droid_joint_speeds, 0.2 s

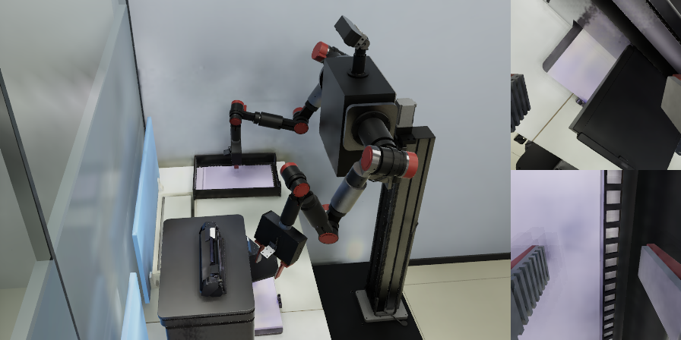R joints 118 -81 -87 -75 -15 102 -8, 372 -475 50, -1 -36 -93, -3 -93 36, 49. L joints -104 -106 96 -140 24 137 -30, 335 407 253, 29 1 -96, 65 -74 19, 70. Camera 491 1562 1398, -8 -82 -56, -99 10 0

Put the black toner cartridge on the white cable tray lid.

[0.04, -0.03, -0.02, -0.12, -0.03, 0.16, -0.01, 0.00, 0.00, 0.00, 0.00, 0.00, 0.00, 0.00, 0.00, 0.00]
